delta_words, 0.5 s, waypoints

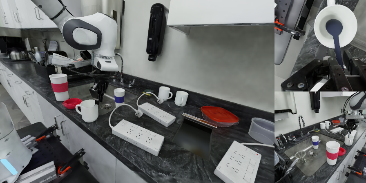R -160 256 477, -13 99 3, 19 0 98, 17. Camera 513, 3 38 93, 100 -8 0

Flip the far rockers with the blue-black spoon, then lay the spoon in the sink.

R right 5 up 30 tipaway 0 close 17
